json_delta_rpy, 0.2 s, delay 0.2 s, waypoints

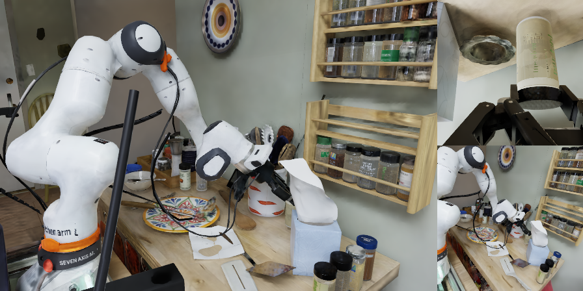R 614 -131 117, 59 -45 -67, 64 77 4, 50. Camera -130 -726 542, 58 77 -26, 80 -60 0

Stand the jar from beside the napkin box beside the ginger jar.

{"arm": {"position": {"x": -54.8, "y": 36.1, "z": 11.1}, "rotation": {"roll": 5.7, "pitch": 1.8, "yaw": 7.0}, "grip": 0.11}}
